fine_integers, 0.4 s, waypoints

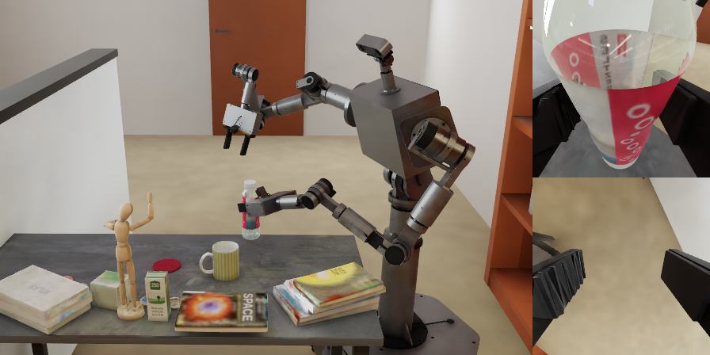R 356 -454 202, 27 1 -96, 57 -81 15, 72. L 438 -29 144, 33 -88 -34, -94 -35 2, 54. Camera 997 1678 894, -32 -88 -34, -94 34 0
35578,-45415,20234,28913,9508,4054,7174,43834,-2925,14428,17666,-12061,12223,5440

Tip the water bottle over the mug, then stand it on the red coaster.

35375,-45413,20109,28910,9508,4025,7174,43946,-2819,16093,17640,-12155,12292,4569
